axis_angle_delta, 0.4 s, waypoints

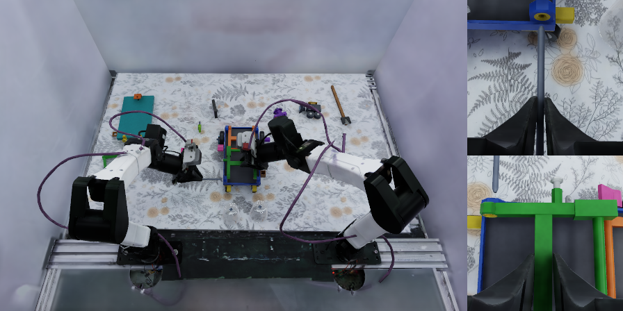R 259 14 118, 10 86 -49, 98 -2 17, 14. L 220 152 91, -1 -86 -51, -100 1 1, 5. Camera -194 36 937, 50 1 -86, 0 -100 -1

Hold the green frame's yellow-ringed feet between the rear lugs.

right position: 0.1 0.0 -1.3; rotation: 0.55 0.66 -0.51 0.1; gripper: 0.0
left position: 0.0 0.0 0.0; rotation: 0.30 0.95 -0.07 0.1; gripper: 0.0
